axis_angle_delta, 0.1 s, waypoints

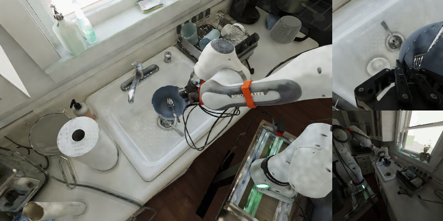R 483 -43 119, 19 5 -98, 72 67 17, 3. Camera 335 373 835, 24 -39 -89, -84 -55 1

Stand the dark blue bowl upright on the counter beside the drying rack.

position: -5.7 -3.5 2.5; rotation: -0.18 0.94 0.29 0.6; gripper: 0.0
